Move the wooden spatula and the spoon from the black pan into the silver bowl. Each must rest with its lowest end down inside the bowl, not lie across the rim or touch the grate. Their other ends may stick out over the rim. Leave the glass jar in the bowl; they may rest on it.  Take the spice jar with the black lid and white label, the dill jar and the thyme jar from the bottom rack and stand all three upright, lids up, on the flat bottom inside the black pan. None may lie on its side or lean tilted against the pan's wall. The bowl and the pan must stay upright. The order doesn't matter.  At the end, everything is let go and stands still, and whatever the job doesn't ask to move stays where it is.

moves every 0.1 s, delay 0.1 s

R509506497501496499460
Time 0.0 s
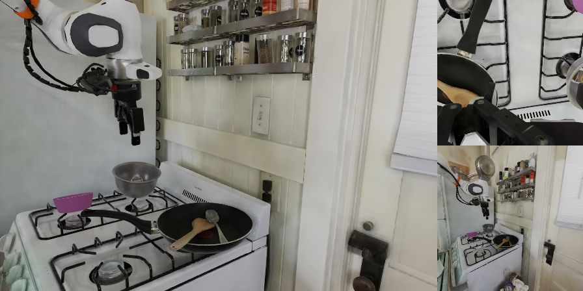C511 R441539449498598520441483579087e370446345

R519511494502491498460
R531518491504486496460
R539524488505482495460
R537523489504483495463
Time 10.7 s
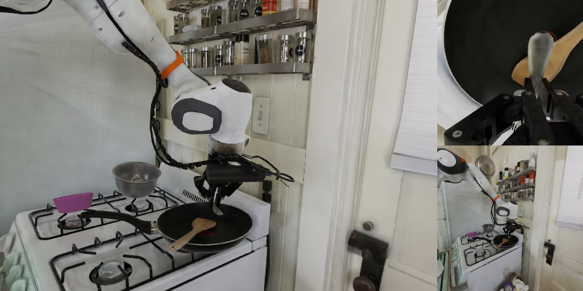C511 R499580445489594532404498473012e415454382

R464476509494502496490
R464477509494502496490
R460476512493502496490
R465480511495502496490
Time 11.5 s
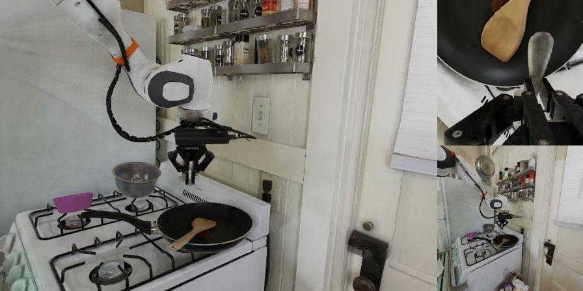C511 R481568455495599515404500473012e403448377

R461482512494501498490
R461482512493501498490
R458481515492501498490
R465483513494501498490
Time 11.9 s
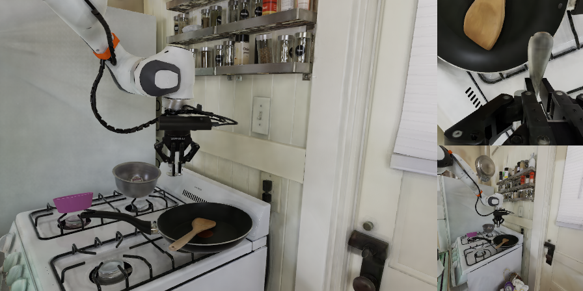C511 R470563460498600507404500473012e399447375

R465484516493501498490
R464485516492501498490
R460484519491501498490
R467487517493501498490
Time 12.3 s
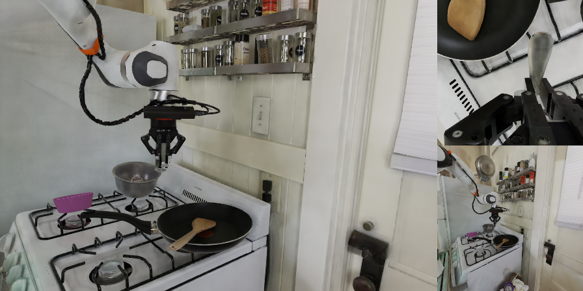C511 R460559465500600498404500474012e396447375

R466489519492501498490
R466492520491501497490
R462493523490500497490
R469496522492500498490
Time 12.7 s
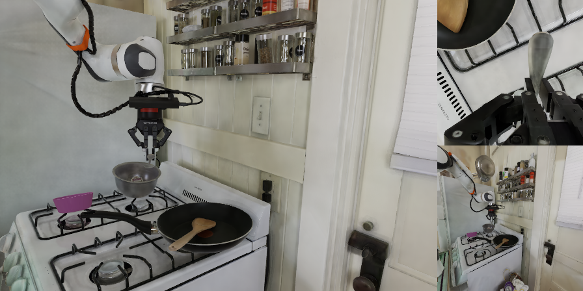C511 R449555470502599490403500474012e394447377

R468498523491500498490
R468499523490501498490
R464499526489501497490
R470499524491500497490
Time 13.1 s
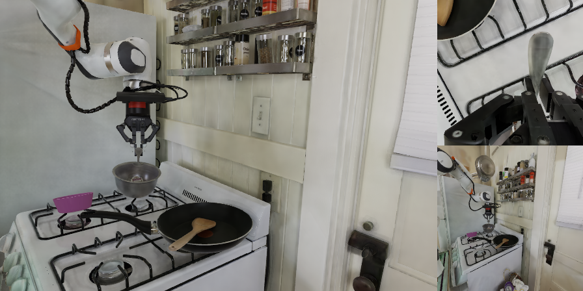C511 R438554476505598480403499474012e394449383

R471507526492500498490
R472515528493500498490
R472520529493500498490
R477530529494500499490
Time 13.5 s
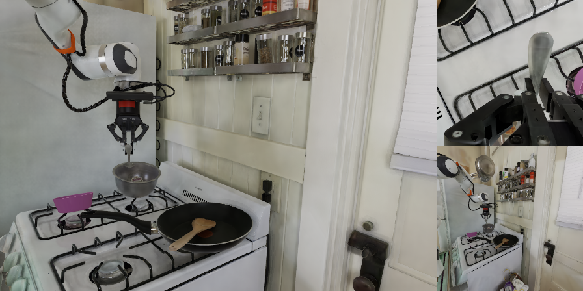C511 R429555482507596473404500474012e393452391

R483535528496500499490
R490537525
R494527519
R496523518
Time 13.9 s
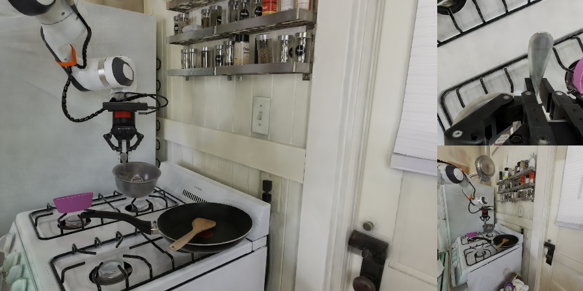C511 R424565488508594468404499474012e394457400

R496520517
R495518517
R494517516
R494516514
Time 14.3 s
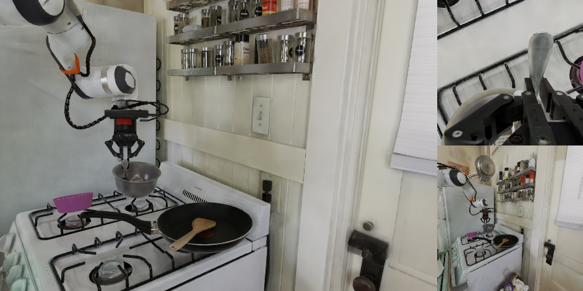C511 R424570491508594467403499474012e395460405

R494514513
R495513512
R495512512
R495512512
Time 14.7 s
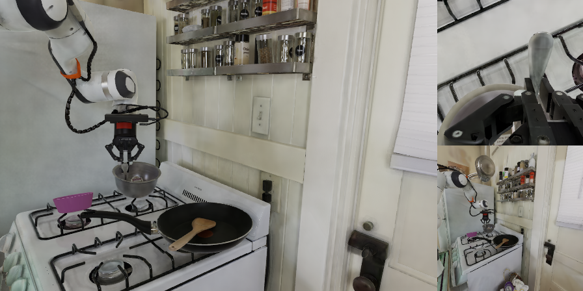C511 R424574493508594467403499474012e395462407

R495510511
R495508510
R495505509
R496504508
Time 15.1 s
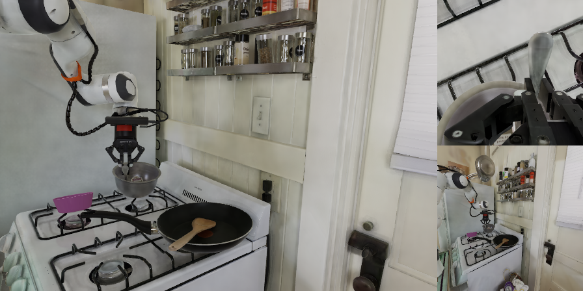C511 R423576494508594467403499474012e395463408

R496503508
R496503507
R496503506
R497502504
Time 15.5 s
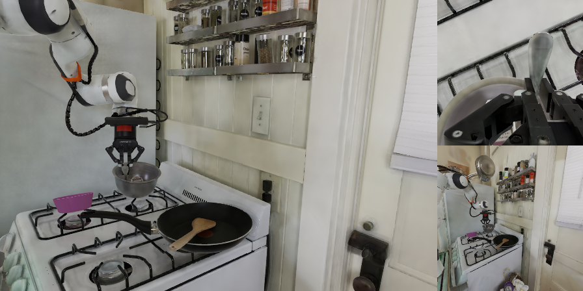C511 R423576495508594468403500474012e395463409

R499501502
hold
hold
hold
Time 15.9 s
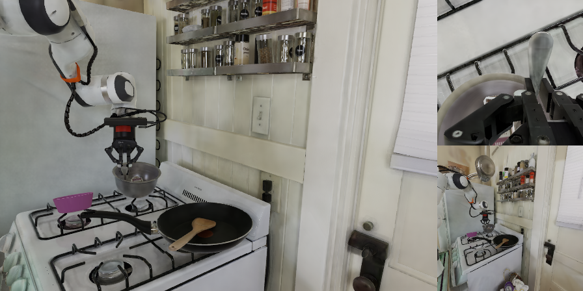C511 R422577496509595469404500474012e395463409

R501500499500501500519
R501500499499501500519
R501500499499500500519
R501500499499500500512
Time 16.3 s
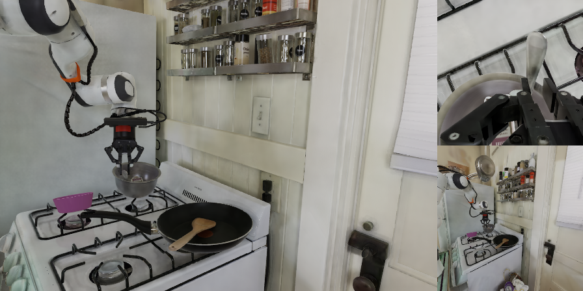C511 R422577496509595469403500474024e395463409

hold
hold
hold
hold
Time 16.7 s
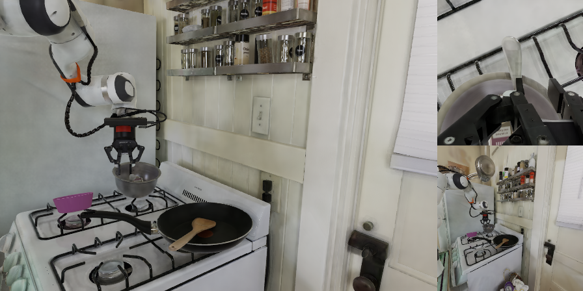C511 R422577496509595469403500474032e395464409

R500499498
R500499498
hold
hold
R500489500
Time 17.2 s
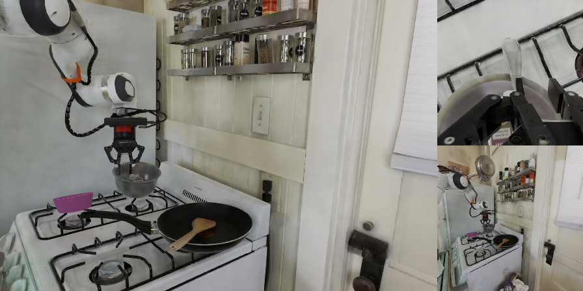C511 R422577496509594468403500474032e395464409

R500477500
R501460497
R502446494502500501500
R508449481503502501514
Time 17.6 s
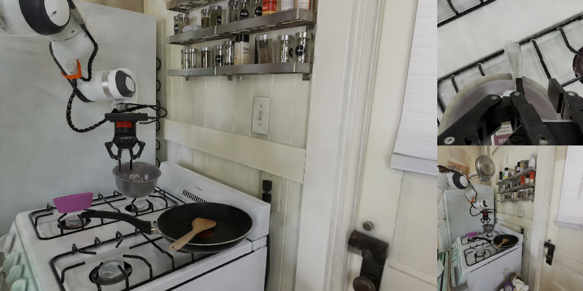C511 R423571496509594467403500475032e395463408

R514458469505503501514
R516471461505503502511
R517485453505504502500
R516494449506504502500
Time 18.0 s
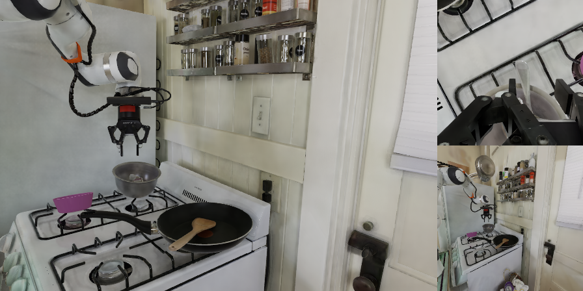C511 R429558491509595469402502480046e395457400

R516499449508504502500
R508501461508502503500
R508501460508502503500
R508501459509502503500
